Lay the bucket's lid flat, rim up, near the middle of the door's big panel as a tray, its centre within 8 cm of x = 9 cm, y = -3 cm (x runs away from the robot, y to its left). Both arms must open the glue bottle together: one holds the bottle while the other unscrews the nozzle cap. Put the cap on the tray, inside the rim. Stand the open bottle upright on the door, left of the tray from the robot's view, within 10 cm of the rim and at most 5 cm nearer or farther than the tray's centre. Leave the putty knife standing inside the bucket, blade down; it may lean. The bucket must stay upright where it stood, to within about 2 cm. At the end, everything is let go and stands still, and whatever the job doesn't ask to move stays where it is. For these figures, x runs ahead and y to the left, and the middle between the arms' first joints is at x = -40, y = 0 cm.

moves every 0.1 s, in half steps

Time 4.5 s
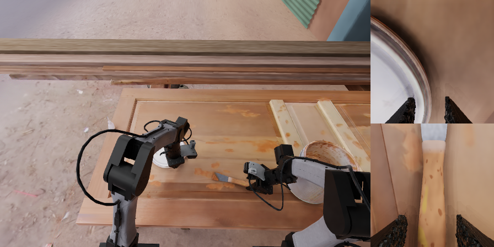C550 R566699336445582514528502596046 L488698358500600500531500405029

R496516504 L497522494500496500500
R496512504 L498520496
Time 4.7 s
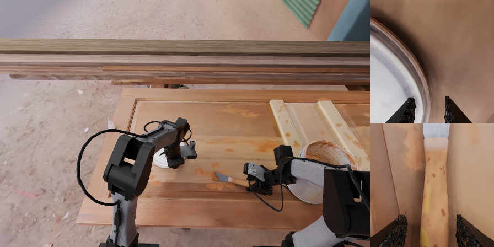C550 R565700335445583514528503596046 L488699357500600500531500405029

R499508508 L500518496
R499502512 L500518496
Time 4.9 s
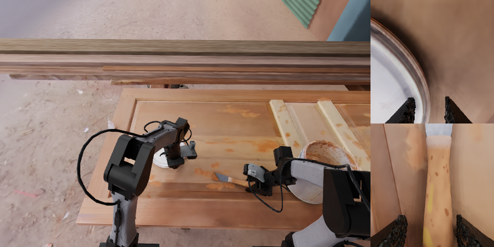C550 R565701335445583514528503596046 L488699358500600500531500405029

R499502514 L500516496
R499502512 L498516496
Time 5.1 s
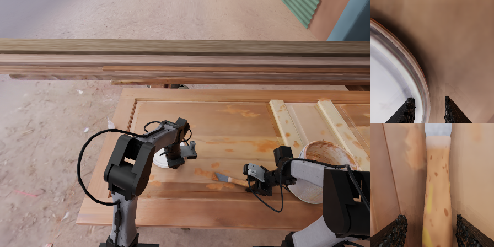C550 R565701335445583514529503596046 L488699357500600500531500405029

R499502512 L498516496
R499502510 L500512498
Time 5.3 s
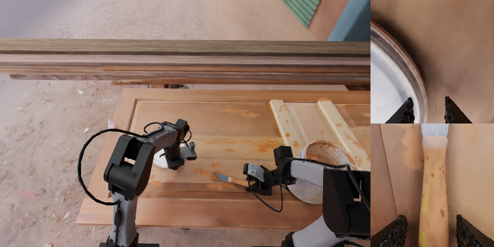C550 R565701336445582515529501596046 L488700357500600499531500405029

R499500506 L500506502
L500502504
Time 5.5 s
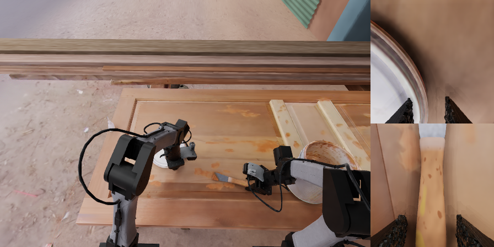C550 R565701336445582516529501596046 L488701357500600500532500405029

hold
hold
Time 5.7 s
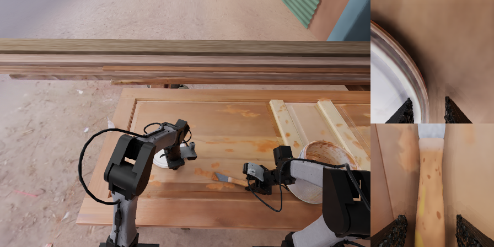C550 R565701336445582516529500596046 L488701357500600500532500405029

hold
hold
R500500500498498498460 L500500498498500500472
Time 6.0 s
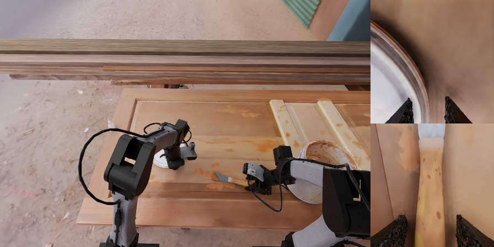C550 R565701336445582516529501596036 L488701357500600500532500405020

R500500500498498498460 L500500498498500500472
R500500500498500498475 L500500498498500500489
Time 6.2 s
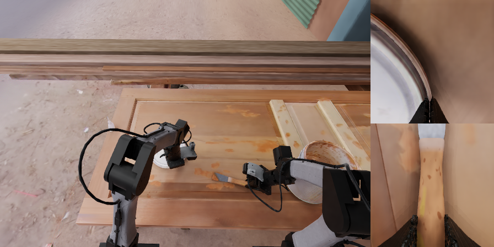C550 R565701336445582516529501596025 L488701357500600500532500405003

R502500500498500498476
R502500500498500498476
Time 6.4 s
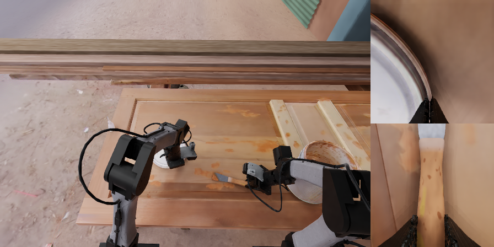C550 R565701336445582516529501596025 L488701357500600500532500405003

R502500500500500498476
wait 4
R500492482490500499490 L492490485492500503498
R498484464480500500490 L487480471486500505498
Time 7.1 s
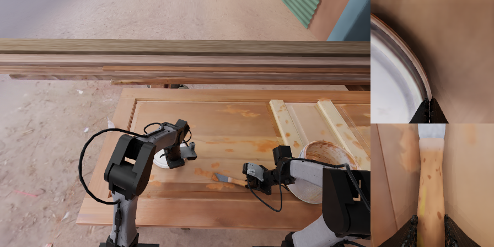C550 R565701336446583514529502596025 L487701357500600500532500405003

R502456462480502500490 L494452479490508505498
R506426463482506500490 L503426492496514502498
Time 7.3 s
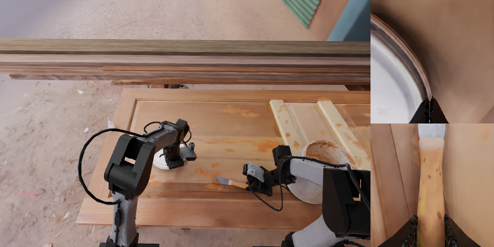C550 R565700333446584509529508596025 L487700355498600497532497405003

R533388464492522499490 L545430507502542498498
R558362462500538496490 L588442519506568495498
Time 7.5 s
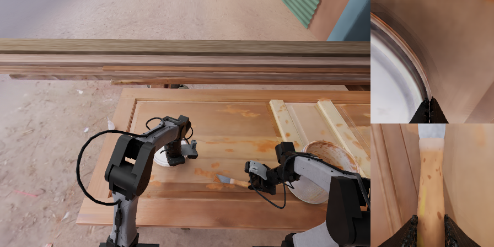C550 R567691331448585510532509594025 L490694357498600497524497403003

R583354451499556494490 L621470520504582496498
R595358444497564494490 L630496517500586498498
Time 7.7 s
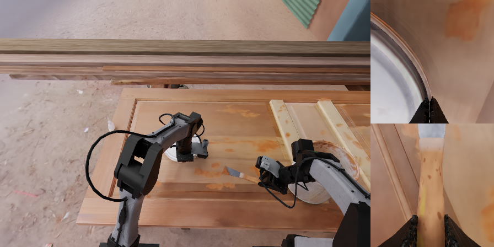C550 R574678329452585521546505589025 L501692359499600499503499400003

R599366442497570492490 L617514524504572498498
R600372439499574492490 L604518536511558493498
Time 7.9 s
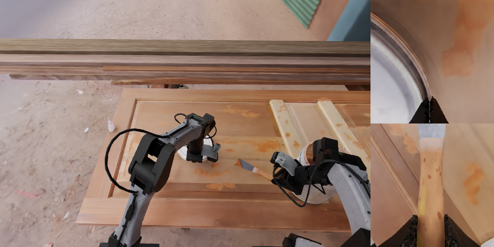C550 R583668327459586530562502578025 L512695360498600498485498401003

R605376441501578490490 L563522524509536493498
R609376445505580489490 L529528513506522495498
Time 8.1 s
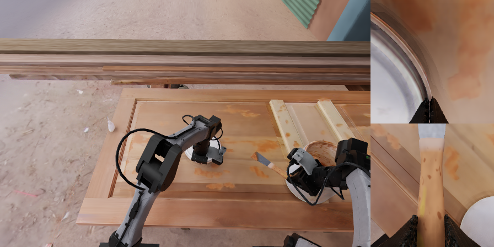C550 R593657323470587539578498563025 L516698361498600499476498403003

R619384442504580481490 L511522509504512498498
R624390437502578476490 L505518508504508498498
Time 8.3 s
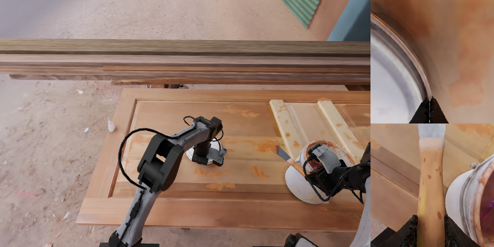C550 R604648320484587546589493545025 L517700361498600498474498403003

R632404434492564465490 L503512506504506498498
R638416434483550455490 L503508508504504496498
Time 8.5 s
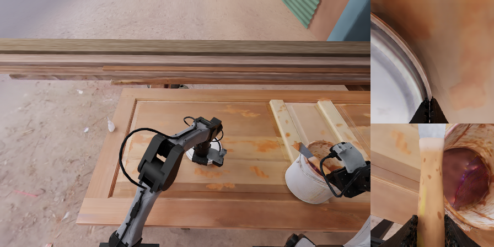C550 R614639315500589546595485528025 L517700361498600498474498404003

R628444451469526455490 L503506506504504498498
R619464464461508456490 L503504506504504498498
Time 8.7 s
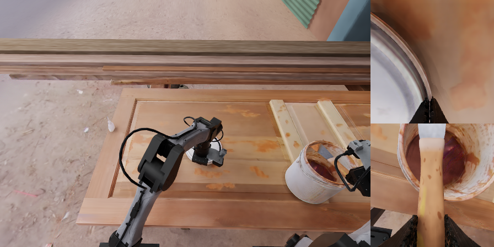C550 R624635312512591539595478523025 L517700361498600498474498404003

R583480485468494465490 L502504504504504498498
R554486498477488474490 L503504506504504498498
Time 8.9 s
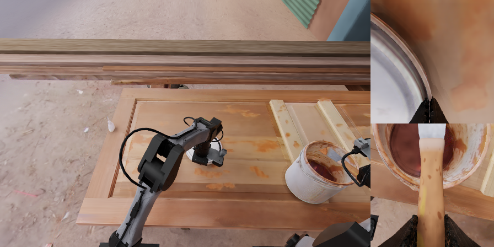C550 R629634312516593532594475525025 L517701361499600499474498404003

R530488501488490481490 L500504504
R518486502496494484490
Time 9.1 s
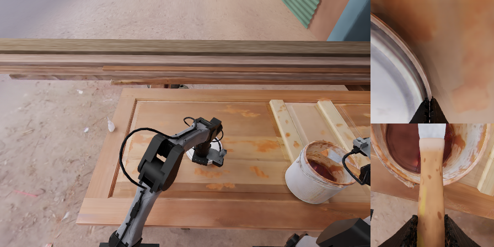C550 R631634312518594527592474529025 L517701361499600499473499404003

R514488499501496488490
R512486499503498490490
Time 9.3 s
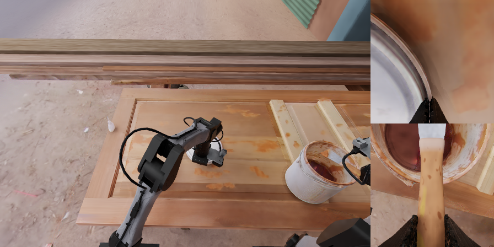C550 R632635311519595526592474530025 L517701361499600499473499404003

R510486501503498490490
R510486501503498490490
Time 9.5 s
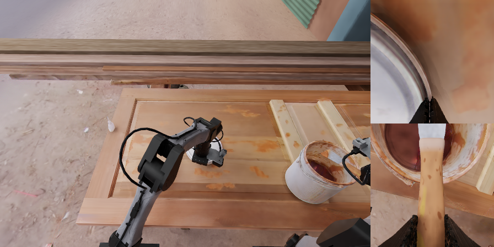C550 R632634311519595526592473530025 L517701361499600499473499404003

R510488501505500491490
R508488501505500491490
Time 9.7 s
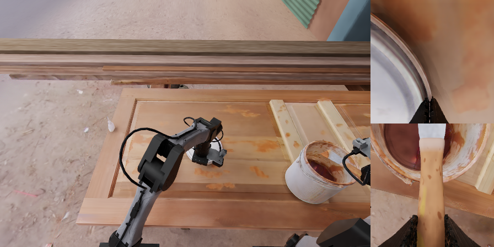C550 R632634311520595526591473531025 L517701361499600499473499404003

R506488503505500493490
R506490503505500493490
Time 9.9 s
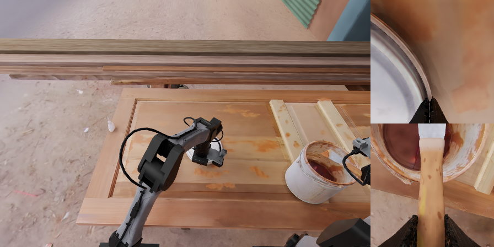C550 R632634311520594526591472531025 L517701361499600499472499404003

R504490502506500495490
R504494502
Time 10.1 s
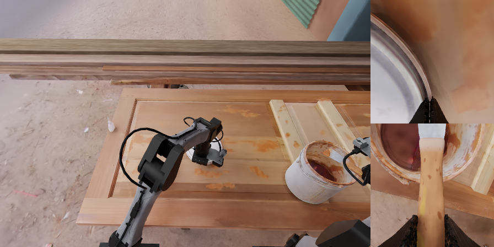C550 R632633312522594527590470531025 L517701361499600499472499404003

hold
hold
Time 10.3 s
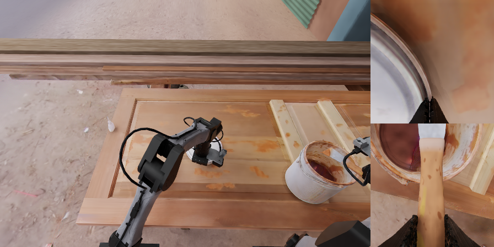C550 R633633312523593528590469531025 L517701361499600499472499404003

hold
hold
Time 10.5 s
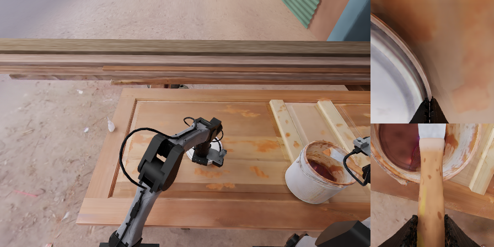C550 R633633312523593528590469531025 L517701361499600499472499404003

hold
R519504494481492488490 L500500502502500498518
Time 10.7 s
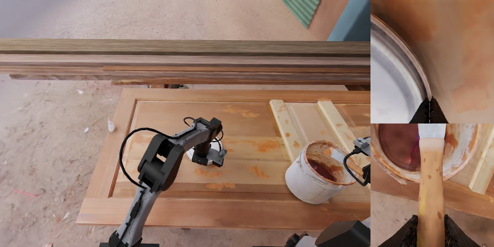C550 R633633312523593528590469531025 L517701361499600499472499404005

R539508488461484476490 L500500502502500498518
R543518506447470469490 L500500502502500498513
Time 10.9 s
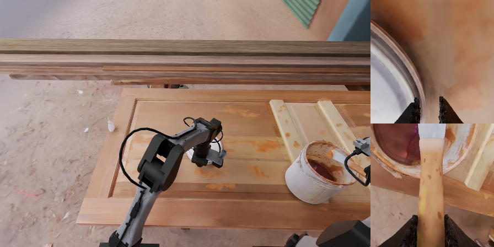C550 R635632311528593522586466537025 L516701360498600497472497404019

R541530524438460468490 L503500508
R534538539434454467490 L498492500500500500500
